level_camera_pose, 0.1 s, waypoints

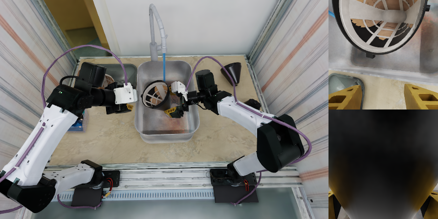R 6 630 393, -95 30 0, -2 -4 100, 81. L -139 563 362, 53 74 40, 16 38 -91, 39. Camera 849, -1 87 49, 100 1 0
R502658348405530500498496600081 L465641341553574540516538409039

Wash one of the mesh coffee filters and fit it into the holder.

R493659360415544530538511592040 L448651358535563569537558428040
